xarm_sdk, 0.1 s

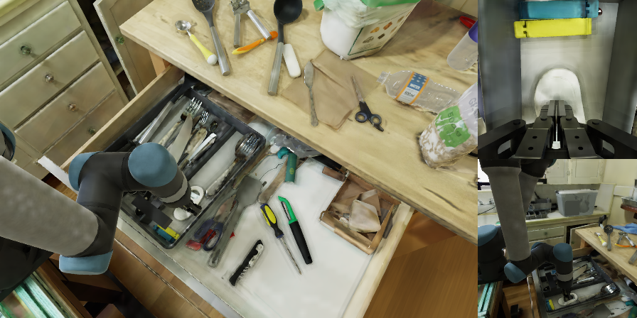R 341 -181 -162, 8 -1 -100, -7 100 -1, 1. Camera 232 -451 612, 35 29 -89, 64 -76 1
arm.set_servo_cartesian([341.4, -180.8, -161.8, -179.4, 4.7, -175.9])
arm.set_gripper_position(14)

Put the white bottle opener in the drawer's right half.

arm.set_servo_cartesian([334.5, -175.8, -163.8, -179.9, 4.4, -177.9])
arm.set_gripper_position(0)
